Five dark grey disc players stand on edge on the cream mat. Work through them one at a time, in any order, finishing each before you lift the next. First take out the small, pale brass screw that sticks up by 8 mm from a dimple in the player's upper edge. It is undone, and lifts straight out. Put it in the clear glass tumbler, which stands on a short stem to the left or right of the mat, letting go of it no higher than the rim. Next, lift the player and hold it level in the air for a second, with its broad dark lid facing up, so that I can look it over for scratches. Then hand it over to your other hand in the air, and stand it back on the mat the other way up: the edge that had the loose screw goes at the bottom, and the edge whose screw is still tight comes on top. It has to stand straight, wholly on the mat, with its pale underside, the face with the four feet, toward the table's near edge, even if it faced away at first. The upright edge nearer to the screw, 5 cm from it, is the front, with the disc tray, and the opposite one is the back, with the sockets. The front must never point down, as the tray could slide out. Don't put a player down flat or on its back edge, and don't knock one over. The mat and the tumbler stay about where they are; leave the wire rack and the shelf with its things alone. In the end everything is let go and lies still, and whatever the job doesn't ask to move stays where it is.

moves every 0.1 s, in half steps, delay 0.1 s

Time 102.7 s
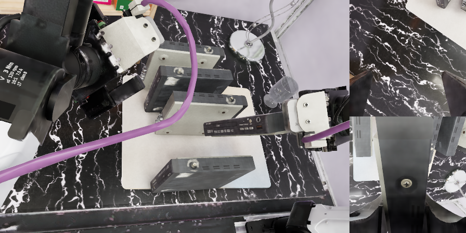C558 R577592306459587527478462590032 L495605325540564566565531431086

R416602551456522499490 L506518481484498498500
R425608546462516496490 L504516482486498500500
R435608539467512492490 L504512486490498501500
R455580527477508493490 L501508490494498501500
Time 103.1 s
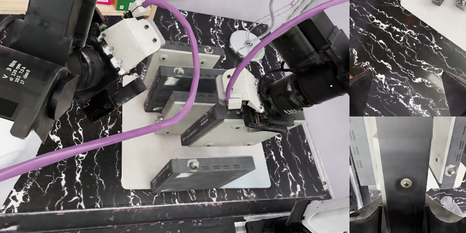C558 R568610312471595509488487598032 L495606323540567563565528430086

R472554519485504494490 L498504496
R487522511494502501490
R496504504
R502494500499502506490
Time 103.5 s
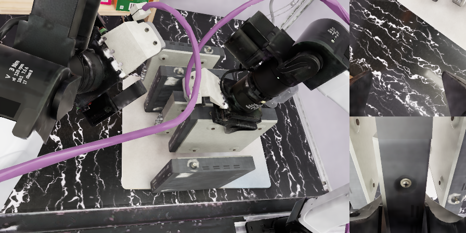C558 R563620315477597501490496599032 L496607322539569562566526429086

R502494498
R504494498
R504494498
R504494498
R504494498
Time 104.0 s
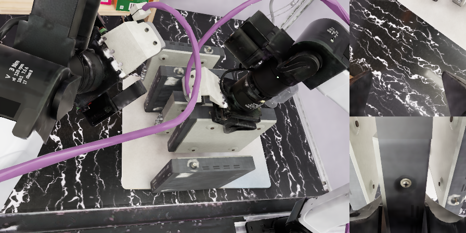C558 R562620315476597501491497600032 L495607322539569562566526429086

R502492498
R500490498
R500490498
R500492498
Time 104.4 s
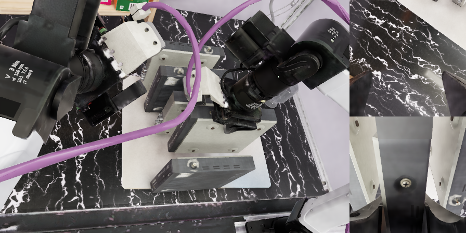C558 R563620315475597500491497600032 L495607322539569562566526429086

R500496500
hold
hold
hold
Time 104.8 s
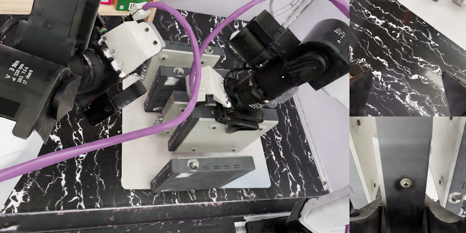C558 R563619315474597501491497600032 L496607322539568562566526429086

R486498500497498512490
R474496501495498524490
R469506511499502526490
R468514521504504523490
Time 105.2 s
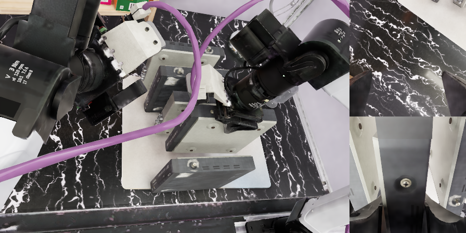C558 R562620315470595500492498600032 L496607322539568562566526430086

R460532516502502516490
R453546509501498510490
R466554514502498498490
R484556520508500485490
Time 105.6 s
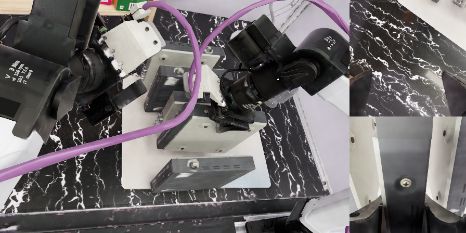C558 R559624316465594501493497600032 L496607322539568562566526430086

R486562517506500483490
R487572513504498480490
R489570507500500484490
R489560507501500488490
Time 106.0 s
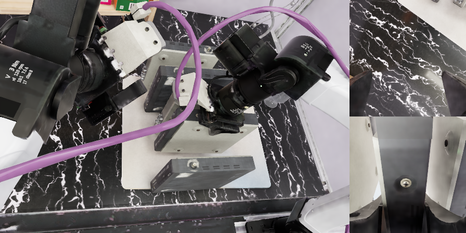C558 R558631317470595501491496600032 L496607322539568562566526430086

R493548507503500492490
R495542506503500492490
R498536502501500492490
R500530502499500490490
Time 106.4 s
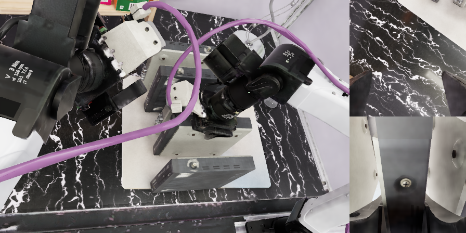C558 R558636317472596501491497600032 L496607322539568562566526430086

R500528500499500490490
R500526500499500490490
R500528500499500490515
R502528498497500490515
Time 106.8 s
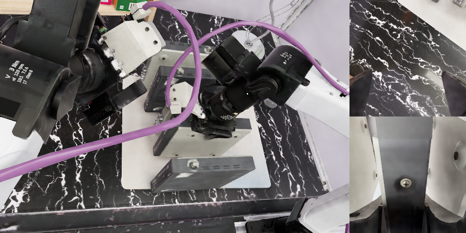C558 R558637317473596500491497600032 L496607322539568562566526430086

R503526492493500489514
R508524483489500489500
R506494483489498495500
R506462481488498503500
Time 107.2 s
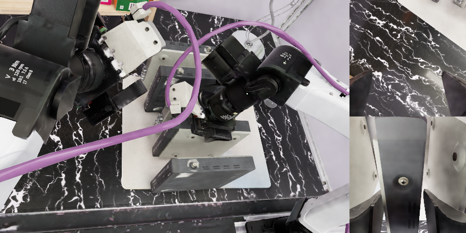C558 R558637317472596501491497600046 L496607322539568562566526430086

R504426480487498513500
R504402480488498521500
R503396492497516524500
R500404502504536523500
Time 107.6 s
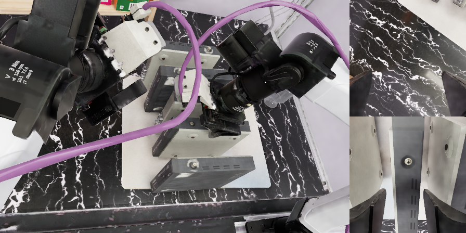C558 R557625317463593500492497600046 L496607322539568562566526430086

R480436466506558523500
R460464429505576525500
R447488394501568526520
R439500375499558530520
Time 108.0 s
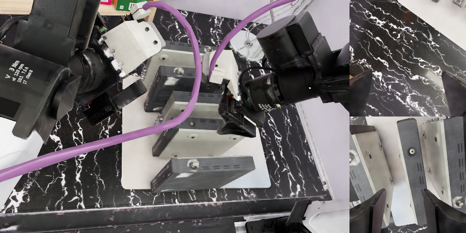C558 R554612309450585514514492599049 L496607322539568562566526430086

R449526418494542517514
R459552455494530501500
R468556496495522491500
R476552513497518488500
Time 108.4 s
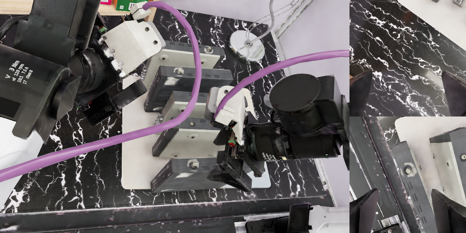C558 R549611292442580518526497596066 L496607322539568562566526430086

R480542514499512490500
R485536510501508490500
R487534511501506490500
R489536509501504490500
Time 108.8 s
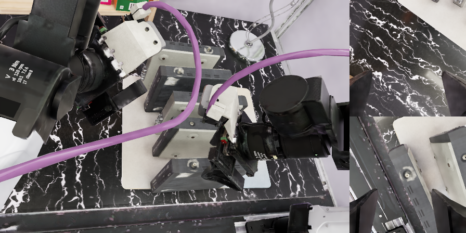C558 R548612293444580520531498595066 L496607322539568562566526430086

R487536509501504490500
R489532507501504490500
R493522505501502492500
R498508504
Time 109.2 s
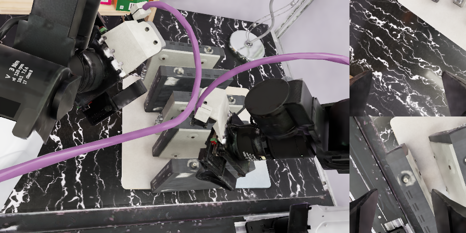C558 R546616293447583520532497595066 L496607322539568562566526430086

hold
hold
hold
hold
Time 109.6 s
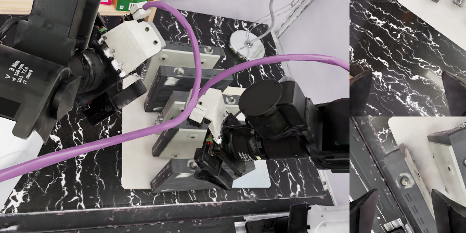C558 R546617294448583521532496595066 L496607322539568562566526430086

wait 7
R502514498498500496460
R500530500497500490460
R500538500495500487468
R498542500496500485494
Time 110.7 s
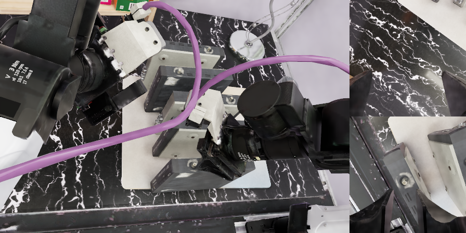C558 R546618294449584521532496595026 L496607322539568562566526430086

R498542500496500485500
R500540500496500485500
R500536500495500487500
R500534500495500487500
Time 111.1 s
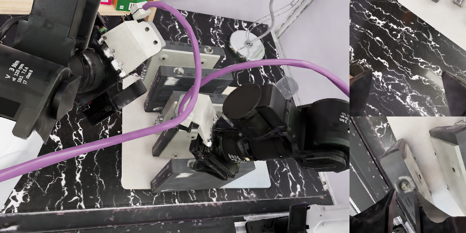C558 R546623294454586519532496595022 L496607322539568562566526430086

R502528498497500490500
R502522498497500492500
R502516498499500494500
R500514498
